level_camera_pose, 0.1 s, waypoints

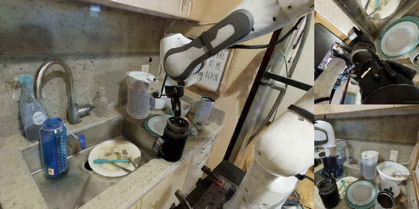R 136 358 638, 24 97 1, -3 0 100, 12. Camera 687, 6 42 90, 99 -13 0
R534589409524597501497500600012

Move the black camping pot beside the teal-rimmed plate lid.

R534590409525597501497500600000
